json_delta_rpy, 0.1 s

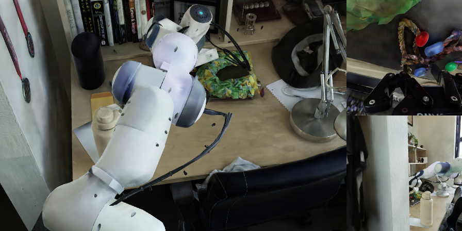R 847 98 32, 32 32 -89, -70 72 1, 54. Camera -338 -253 1175, 61 19 -77, 28 -96 -1

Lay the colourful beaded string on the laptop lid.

{"arm": {"position": {"x": -0.5, "y": 0.3, "z": 0.2}, "grip": 0.16}}
